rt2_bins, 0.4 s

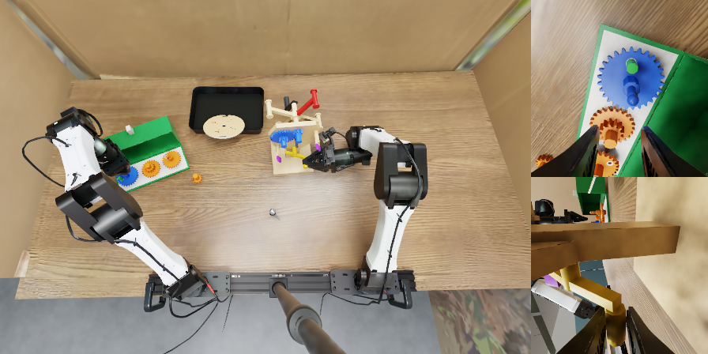R 368 -95 64, -7 97 -23, 1 -23 -97, 15. L 350 487 95, -1 -1 -100, 78 63 -2, 33. Camera 33 34 893, 33 1 -94, -1 -100 -1

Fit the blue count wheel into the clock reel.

0 128 128 128 128 128 128 255 124 136 124 127 129 134 157
